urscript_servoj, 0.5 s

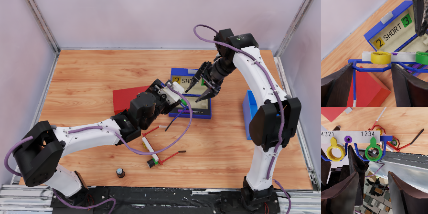R joints 15 110 111 -83 -33 48, 317 -102 229, -3 54 -84, -51 -73 -46, 47. L joints -53 86 49 27 -23 24, 338 -2 215, 86 -48 -16, -50 -74 -45, 57. Camera -184 -10 942, 53 3 -85, 3 -100 -2
servoj([0.2635, 1.9246, 1.9397, -1.4524, -0.5732, 0.8353]) # right
rq_move(125) # right
servoj([-0.9247, 1.5022, 0.8562, 0.4638, -0.3966, 0.4146]) # left
rq_move(95) # left

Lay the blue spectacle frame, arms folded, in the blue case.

servoj([0.2639, 1.9316, 1.9426, -1.4529, -0.5705, 0.8341]) # right
servoj([-0.9281, 1.5080, 0.8610, 0.4520, -0.4062, 0.4149]) # left
rq_move(128) # left
